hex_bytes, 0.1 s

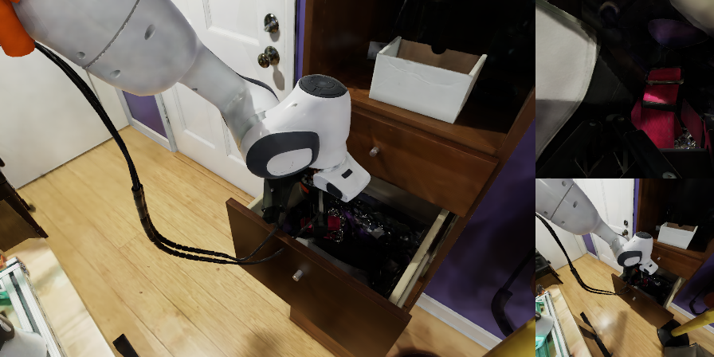R 88 575 438, 6 100 4, 5 -5 100, 51. Camera 316, -3 70 71, 100 4 0

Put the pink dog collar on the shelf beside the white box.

800800800800800800E24
